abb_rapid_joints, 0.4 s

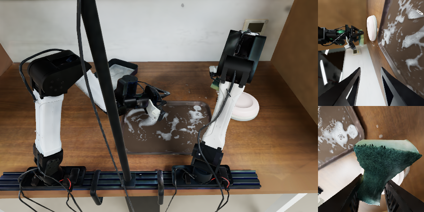R joints -26 119 98 -70 -4 -86, 367 -410 104, 3 7 -100, 88 -47 -1, 44. L joints -46 111 43 53 19 100, 304 -134 120, 41 -87 -26, -7 26 -96, 45. Camera -318 -102 693, 71 -1 -71, -1 -100 0
T_ROB_R: MoveAbsJ [-26.2,118.9,98.0,-69.9,-4.2,-86.2], vmax, fine, tool0;
T_ROB_R: g_MoveTo 43.9;
T_ROB_L: MoveAbsJ [-45.9,111.4,42.9,52.9,19.0,99.6], vmax, fine, tool0;
T_ROB_L: g_MoveTo 45.1;

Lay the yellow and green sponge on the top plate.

T_ROB_R: MoveAbsJ [-35.2,129.7,113.5,-73.7,2.2,-104.5], vmax, fine, tool0;
T_ROB_R: g_MoveTo 0.0;
T_ROB_L: MoveAbsJ [-45.7,108.8,40.2,52.8,23.2,100.0], vmax, fine, tool0;
T_ROB_L: g_MoveTo 45.0;
